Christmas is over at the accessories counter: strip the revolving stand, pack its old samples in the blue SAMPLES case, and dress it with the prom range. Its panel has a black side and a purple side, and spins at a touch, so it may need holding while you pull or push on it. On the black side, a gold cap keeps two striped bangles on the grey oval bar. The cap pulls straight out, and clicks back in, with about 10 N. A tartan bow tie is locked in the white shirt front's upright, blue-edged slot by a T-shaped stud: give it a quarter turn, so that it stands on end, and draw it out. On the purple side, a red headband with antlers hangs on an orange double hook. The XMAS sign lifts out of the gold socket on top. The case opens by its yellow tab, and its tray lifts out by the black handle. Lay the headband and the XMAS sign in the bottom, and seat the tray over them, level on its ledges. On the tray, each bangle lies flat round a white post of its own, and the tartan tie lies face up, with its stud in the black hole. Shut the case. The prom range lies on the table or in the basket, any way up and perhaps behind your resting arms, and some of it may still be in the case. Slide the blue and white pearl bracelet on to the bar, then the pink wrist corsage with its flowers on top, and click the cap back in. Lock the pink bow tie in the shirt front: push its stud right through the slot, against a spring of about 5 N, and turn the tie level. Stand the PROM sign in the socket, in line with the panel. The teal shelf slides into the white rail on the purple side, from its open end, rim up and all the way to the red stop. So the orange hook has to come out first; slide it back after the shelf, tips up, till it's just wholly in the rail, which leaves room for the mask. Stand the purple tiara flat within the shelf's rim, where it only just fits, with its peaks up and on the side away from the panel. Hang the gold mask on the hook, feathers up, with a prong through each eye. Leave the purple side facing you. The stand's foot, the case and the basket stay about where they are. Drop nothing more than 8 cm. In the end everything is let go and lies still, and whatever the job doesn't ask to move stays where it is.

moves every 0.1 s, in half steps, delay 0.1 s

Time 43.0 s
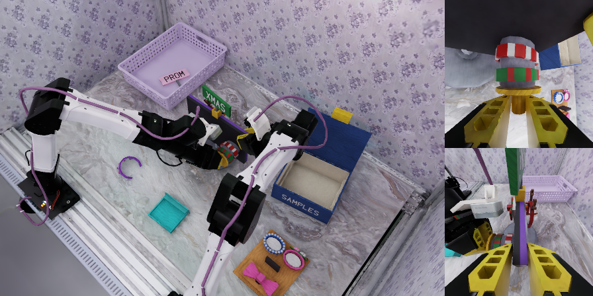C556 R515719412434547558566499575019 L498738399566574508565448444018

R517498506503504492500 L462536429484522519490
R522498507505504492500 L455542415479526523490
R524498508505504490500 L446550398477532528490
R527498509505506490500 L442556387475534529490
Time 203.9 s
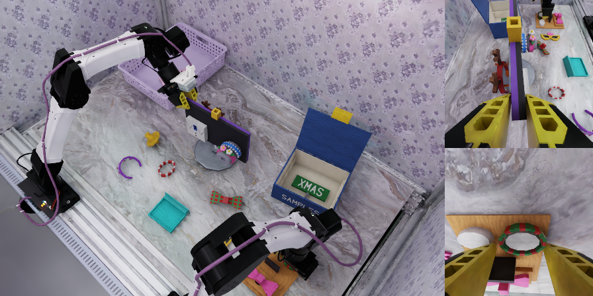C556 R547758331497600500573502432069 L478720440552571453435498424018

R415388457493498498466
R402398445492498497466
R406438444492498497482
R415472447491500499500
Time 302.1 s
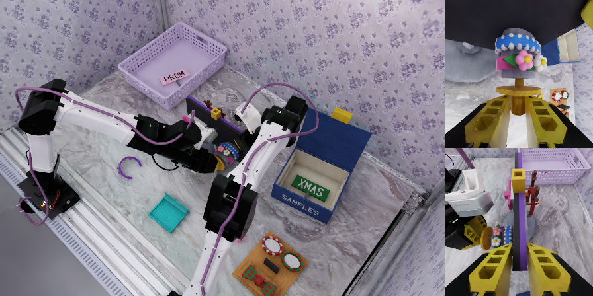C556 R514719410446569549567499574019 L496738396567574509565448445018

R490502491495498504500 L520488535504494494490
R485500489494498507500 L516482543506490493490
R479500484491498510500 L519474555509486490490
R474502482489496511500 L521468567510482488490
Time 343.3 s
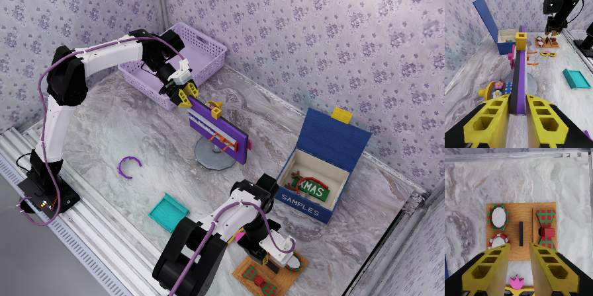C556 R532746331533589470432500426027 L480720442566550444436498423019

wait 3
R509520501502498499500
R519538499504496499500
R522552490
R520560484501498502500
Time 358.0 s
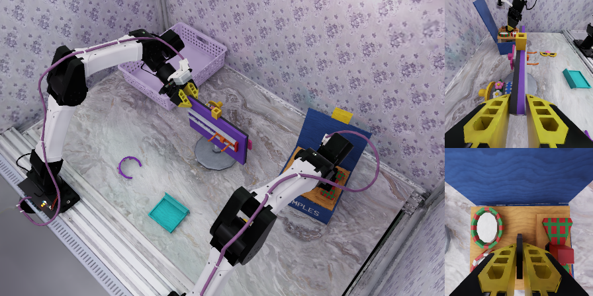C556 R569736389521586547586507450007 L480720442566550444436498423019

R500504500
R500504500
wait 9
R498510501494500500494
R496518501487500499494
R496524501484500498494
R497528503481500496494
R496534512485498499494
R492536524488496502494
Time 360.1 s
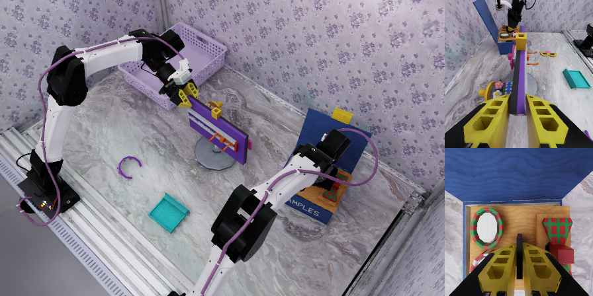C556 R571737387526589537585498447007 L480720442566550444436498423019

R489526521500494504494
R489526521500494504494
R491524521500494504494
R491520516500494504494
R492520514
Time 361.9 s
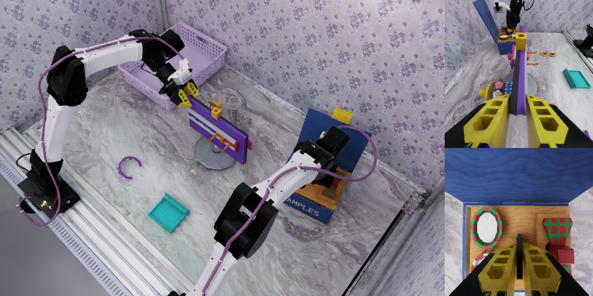C556 R570738389524590536586497450007 L480720442566550444436498423019

R495458498
R500462494
R503466492
R504466494503504497494
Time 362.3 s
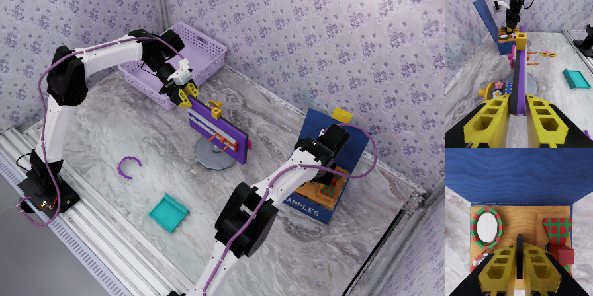C556 R569737390521591536587499451007 L480720442566550444436498423019

R506464493505504496494
R507464495505504496494
R507466495505504496494
R507468495505504496494
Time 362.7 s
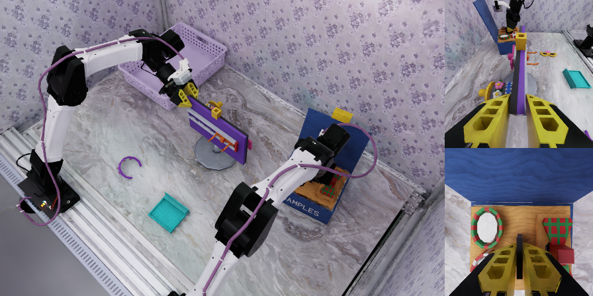C556 R569737390521591536587500451007 L480720442566550444436498423019

R505472496505504496494
R504476494
R502476495
R501476497
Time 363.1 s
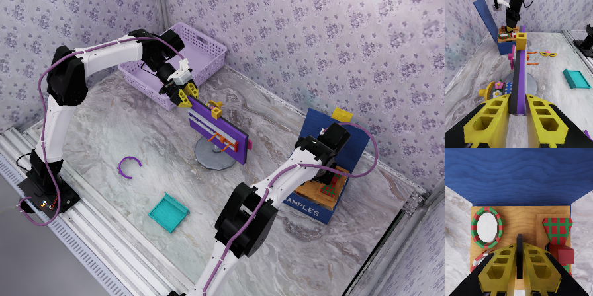C556 R569736390521591536586500450007 L480720442566550444436498423019

R499480498
R499490498
hold
R499508498
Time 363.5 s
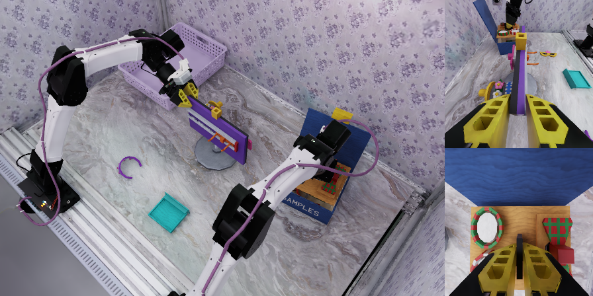C556 R569732390523590538586499450007 L480720442566550444436498423019

R501510497
R499510498
R499510498
R499510498
R501510497
R502508499
R502506499
R502506499
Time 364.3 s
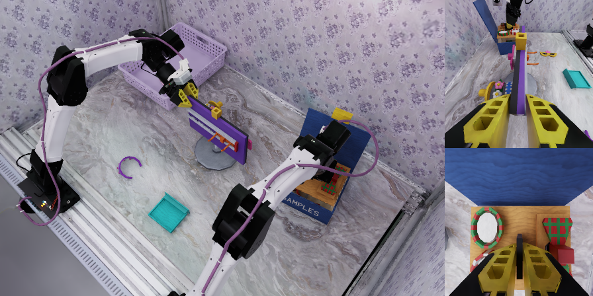C556 R569732390523590538586499450007 L480720442566550444436498423019

R502506499
R503504501
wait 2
R506480510510500498494
R509456518523500500494
R508468514523502500494
R504480509522502502494
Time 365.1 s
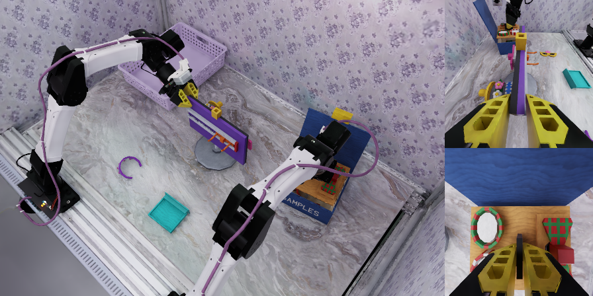C556 R569732391522589540586501449007 L480720442566550444436498423019

R499492503516502502494
R497496503513500501494
R500486506513500499494
R503474507512500498494
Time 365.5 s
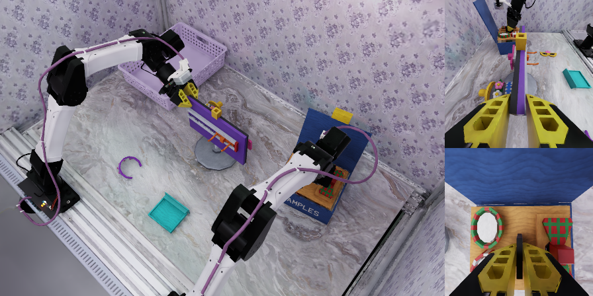C556 R568736390520589541586504449007 L480720442566550444436498423019

R506464510513500495494
R505466509512500498494
R505466507512500498494
R503466507512500498494
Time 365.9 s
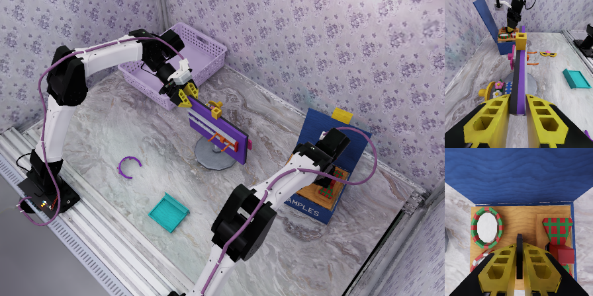C556 R568736390520589542586505449007 L480720442566550444436498423019

R504468505509500496494
R504478505507500497494
R501492504
hold
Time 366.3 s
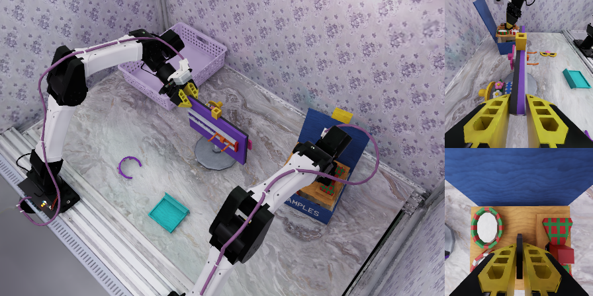C556 R569732391522586546586506449007 L480720442566550444436498423019

R500506500
R500506500
R499506498
R499508498
R499506498
R499506498
R500506500
R499506498
R499506498
R500506500
hold
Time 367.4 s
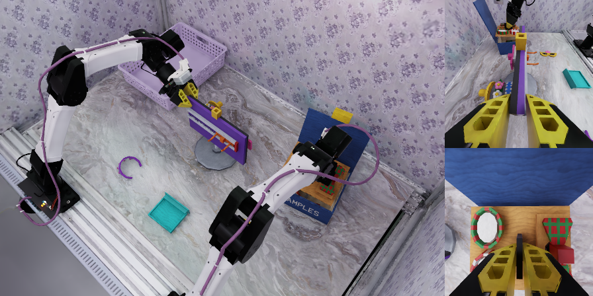C556 R568732391522586546586506449007 L480720442566550444436498423019

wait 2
R503508503
R506514504501500497494
R506520504
R504528500
R502528499498500501494
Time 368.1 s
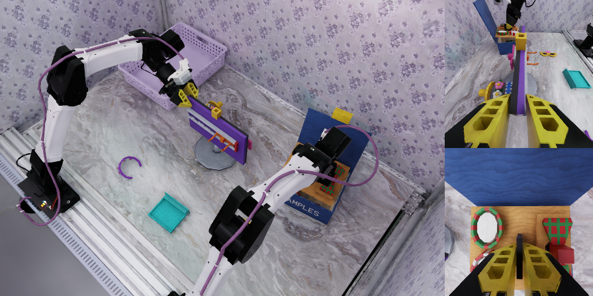C556 R569733391522586547586506449007 L480720442566550444436498423019

R502526499
R502518499
R502516499
R502510499
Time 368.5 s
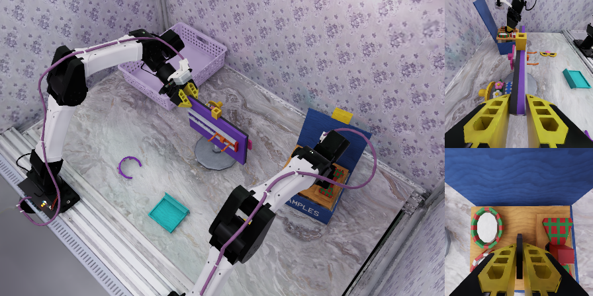C556 R568736391522586546586506449007 L480720442566550444436498423019

R504508500
R502508499
R502508499
R502510499
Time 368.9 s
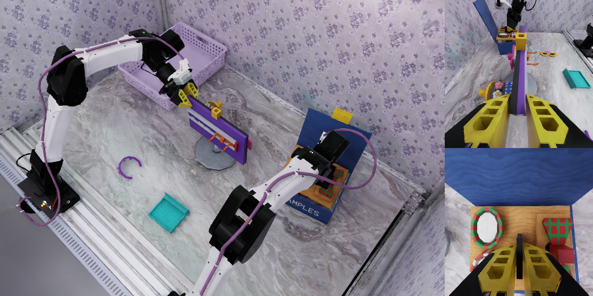C556 R569736391522586547586506449007 L480720442566550444436498423019

R502508499
R501508497
R499508498
R499508498
R500508500
R500506500
R500506500
R500506500
R500506500
R500506500
R500506500
hold
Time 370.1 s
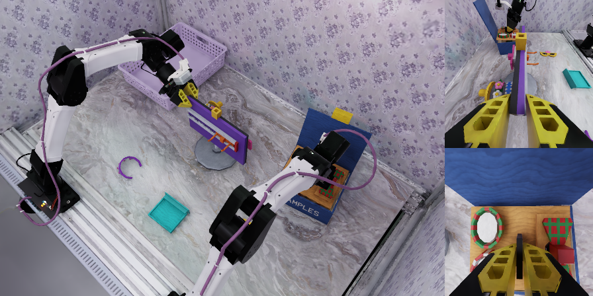C556 R569737391522586546586506449007 L480720442566550444436498423019

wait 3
R500498496498500501494
R503496490498498501494
R506494487
R507492485
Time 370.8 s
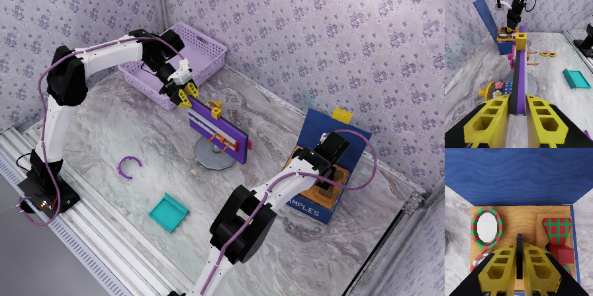C556 R569737390522586546586506449007 L480720442566550444436498423019

R504492488
R501492491
R499492492
R501492491
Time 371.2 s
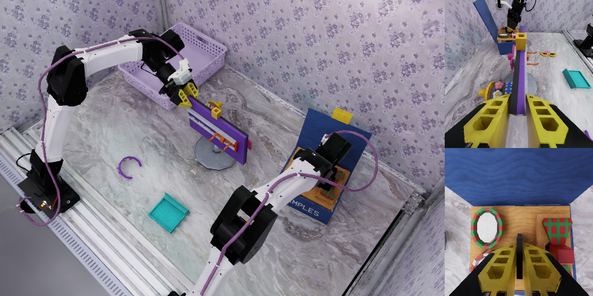C556 R570737390522586546586506449007 L480720442566550444436498423019

R501492491
R499492492
R499492492
R500490494
R502490495
R503490497
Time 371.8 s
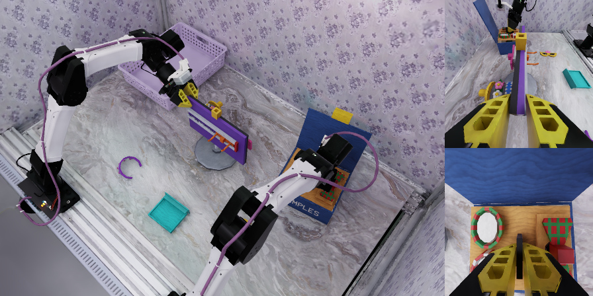C556 R569737389520586546586507450007 L480720442566550444436498423019

R503490497
R504492499
R504492499
R502494499
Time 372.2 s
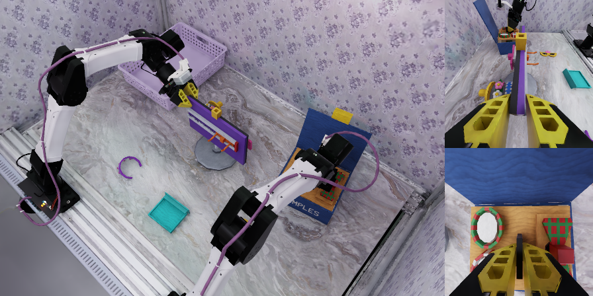C556 R569737389520587546586507450007 L480720442566550444436498423019

R502496499
R502496499
hold
R502496499
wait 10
R500504500495500498494
R498512501490500495494
R498516501485502495494
R497522503483500494494
R495524508483500496494
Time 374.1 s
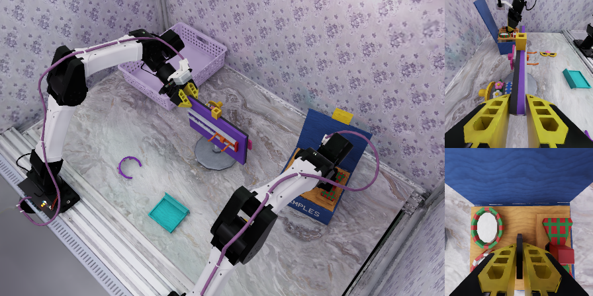C556 R570736388523587543586503449007 L480720442566550444436498423019

R492532514485498499494
R485536516489496504494
R480542520492494507494
R476544520493494509494
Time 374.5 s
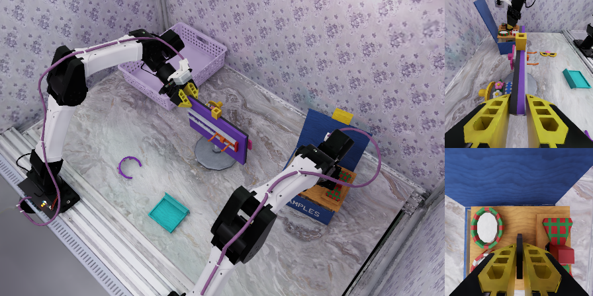C556 R573735387528588539584497446007 L480720442566550444436498423019

R474542523495492508494
R474540523495492510494
R474540523495492510494
R476534520497492508494
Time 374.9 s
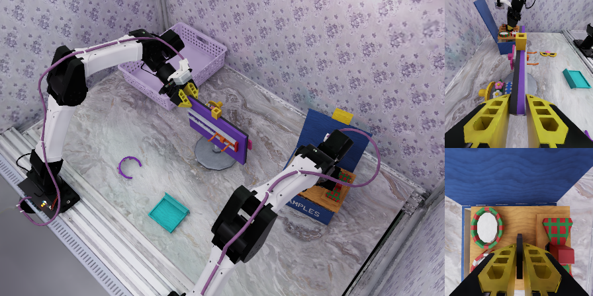C556 R572738388526589537585497447007 L480720442566550444436498423019

R482520513498494507494
R485518510500496504494
R485516510500496504494
R483508506498496505494
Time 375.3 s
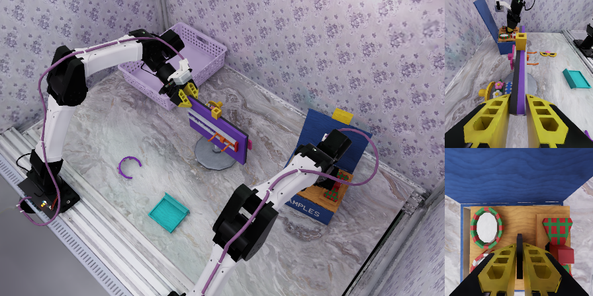C556 R572738388526589537585497447007 L480720442566550444436498423019

R479500502497496508494
R482488503497496508494
R489472500
R499464496501500504494
R504456494504502500494
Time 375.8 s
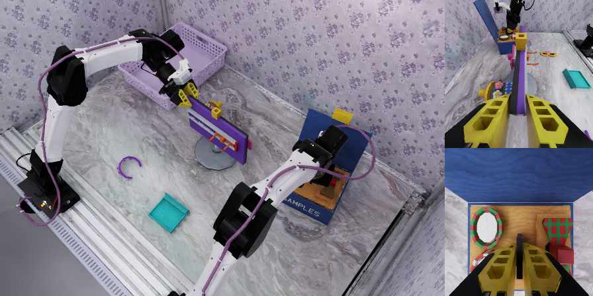C556 R569738390523591535586498449007 L480720442566550444436498423019

R504462494506502498494
R504472494
R504474494
R506474493
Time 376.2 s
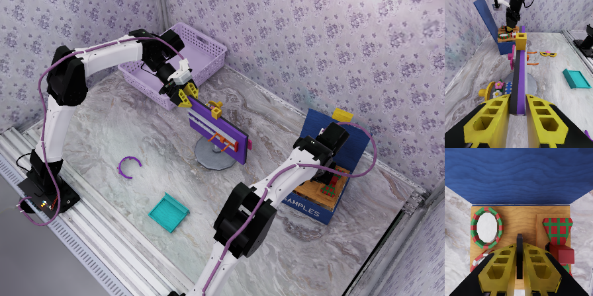C556 R569736390523591536586498450007 L480720442566550444436498423019

R505474492
R508474493
R508474493
R506476493
R505476496
R505476496
R505476496
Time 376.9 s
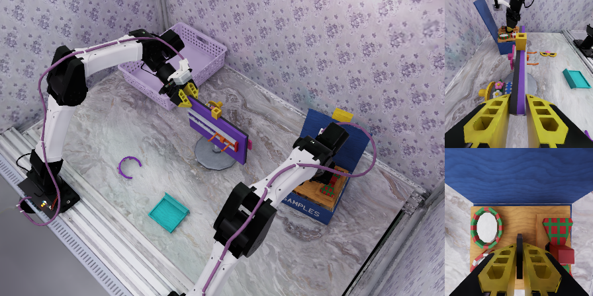C556 R568736390522591536587499450007 L480720442566550444436498423019

R505478496
R505480496
R506490498
R504498499
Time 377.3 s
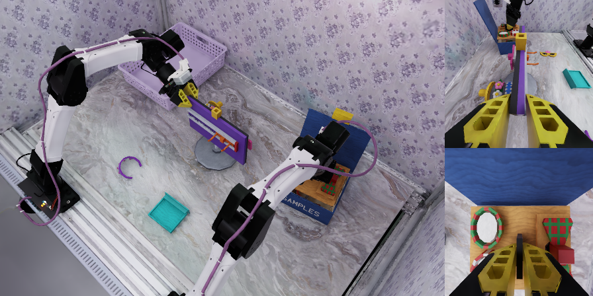C556 R569733390523590537586498450007 L480720442566550444436498423019

R502504499
R501504502
R501504502
R500504500
R500506500
R500506500
R500506500
R500506500
R500506500
R500506500
R503482507511500502494
R506460515522500502494
R506470510522500502494
